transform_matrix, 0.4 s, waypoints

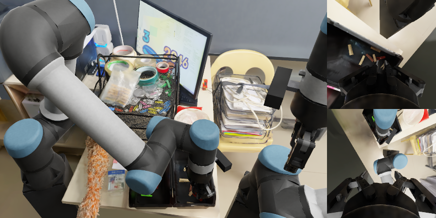R -128 -327 409, 0 -8 -100, 91 -41 3, 85. L -46 -171 58, -3 -4 -100, -83 -56 5, 18. Camera -448 -87 794, 73 6 -68, 10 -99 2
right matrix: 0.408 0.913 -0.001 -0.128 0.910 -0.407 -0.080 -0.327 -0.074 0.032 -0.997 0.409; gripper: 0.085
left matrix: 0.559 -0.828 -0.028 -0.046 -0.829 -0.558 -0.044 -0.171 0.021 0.048 -0.999 0.058; gripper: 0.018

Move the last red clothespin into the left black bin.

right matrix: 0.408 0.913 0.000 -0.128 0.910 -0.407 -0.081 -0.327 -0.074 0.033 -0.997 0.409
left matrix: -0.028 -0.995 -0.101 -0.038 -0.986 0.044 -0.159 -0.172 0.162 0.095 -0.982 0.055
